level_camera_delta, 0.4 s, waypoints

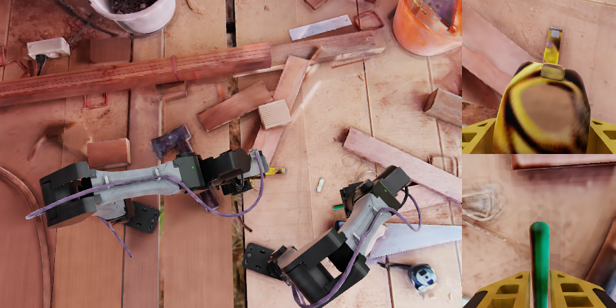R 328 1064 87, 5 100 4, 20 3 -98, 11. L 40 1011 171, 55 81 19, 29 3 -96, 56. Camera 1097, 0 98 21, 100 0 0

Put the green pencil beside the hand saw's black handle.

R505494504502501497489 L539477502501493488459
